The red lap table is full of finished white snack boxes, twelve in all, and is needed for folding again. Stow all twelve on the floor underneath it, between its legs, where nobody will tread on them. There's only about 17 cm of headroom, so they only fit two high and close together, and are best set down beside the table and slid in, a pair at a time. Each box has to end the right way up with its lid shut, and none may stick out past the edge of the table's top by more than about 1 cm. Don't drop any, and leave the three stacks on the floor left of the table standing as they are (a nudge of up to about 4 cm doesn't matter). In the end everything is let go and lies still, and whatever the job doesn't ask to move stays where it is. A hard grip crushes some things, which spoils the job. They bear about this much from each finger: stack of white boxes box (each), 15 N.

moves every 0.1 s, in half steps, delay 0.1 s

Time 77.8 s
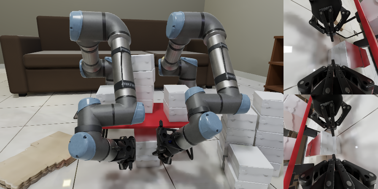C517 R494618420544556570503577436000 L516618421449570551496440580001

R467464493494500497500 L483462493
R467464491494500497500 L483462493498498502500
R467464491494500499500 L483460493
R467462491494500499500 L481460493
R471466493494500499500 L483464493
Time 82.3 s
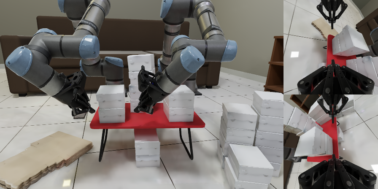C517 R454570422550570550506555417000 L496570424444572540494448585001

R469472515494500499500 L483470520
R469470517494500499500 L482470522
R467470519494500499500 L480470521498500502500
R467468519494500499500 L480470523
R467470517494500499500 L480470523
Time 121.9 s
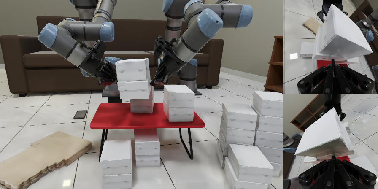C517 R481545434575560527491550414000 L512545431450573547509450586001

R494522459 L486520463
R494522459 L486522463500498500500
R492524458500496500500 L486522463
R492526458 L486524463500496500500
R492526458 L486524461
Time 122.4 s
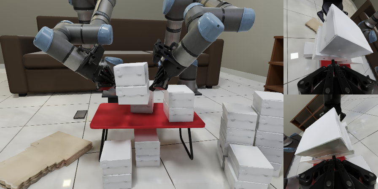C517 R480548428575560528492550414000 L511548425450573547507450586001

R492526458 L486524461
R492526458 L486524461
R494524463500498498500 L486524463
R494526463 L485524465500498502500
R494528463 L485526465
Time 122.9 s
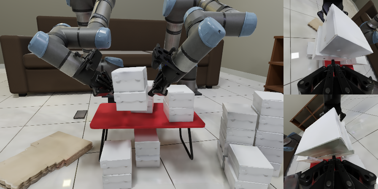C517 R479552422574560529493550414000 L510552419450573546506450586001

R494528461500496500500 L485526465
R492530460 L485528465502496502500
R492530460 L485528465
R492530460 L485528465
R492530460500498500500 L486528463
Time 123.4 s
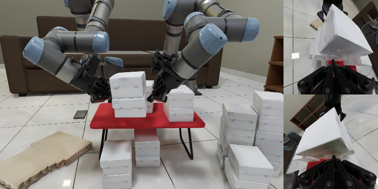C517 R478556416574560530494550414000 L509556414449573545505450586001

R494528463 L485526467
R494528463500496498500 L485526467500498500500
R493528465 L485528467
R494530463 L485528467
R494530463 L485530465500496500500
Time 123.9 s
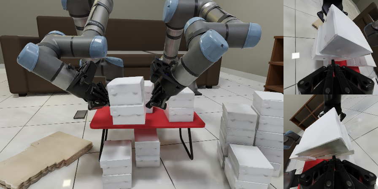C517 R477561411574560531495550414000 L508561409448573545504450586001

R494532463 L485530465
R492532462500498500500 L485530465
R492532462 L485530465
R493530465 L485528469
R493530467500496500500 L485528469500498502500
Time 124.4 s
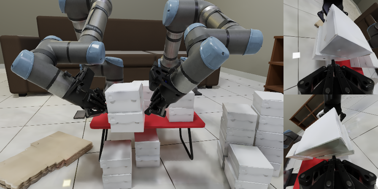C517 R476565405573560532496550414000 L507565404448573544503450586001

R493530467 L485530469
R493532465 L485530469500496502500
R492532464 L485532467
R492532462500496500500 L485532467
R492534462 L483532467
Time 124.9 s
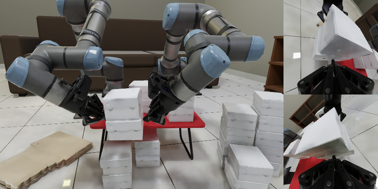C517 R475570400573560533498550413000 L505570399447573543502450586001

R492534462 L483532467500496500500
R493530467 L485530469
R493532467500496500500 L485530469
R493532467 L485530469
R493532467 L485530469
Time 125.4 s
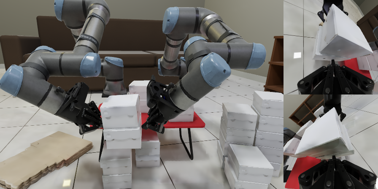C517 R473575395572560534499550413000 L504575394446573543500450586001

R492534464 L483530469500498502500
R492534464500496498500 L483532469
R492534464 L483532469500496502500
R492534464 L483532469
R493532467 L484530471
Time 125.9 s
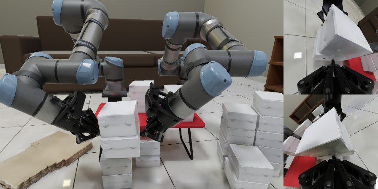C517 R472580390572560535500550413000 L503580389446573542499450586001

R493532467500496500500 L484530471
R493532467 L484530471500496500500
R493532467 L482532471
R491534466 L483532469
R491534466500496500500 L483532469
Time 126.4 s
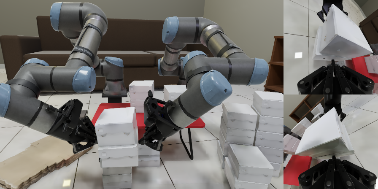C517 R471584385571560536502550413000 L502584385445573541498450587001

R491534466 L483534469500496502500
R491534466 L483532469
R493536467 L482534471
R493538467500496500500 L484536471
R493540468 L484536471500498500500
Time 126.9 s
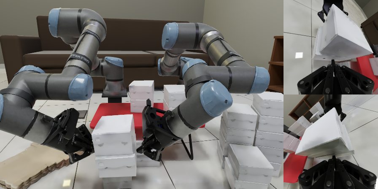C517 R469589379571560537503550413000 L500589380444573540496450587001

R493540468 L484538473
R496532477 L485530479
R497534481 L486532486500498500500
R498538488 L487536490
R498542489 L489540492
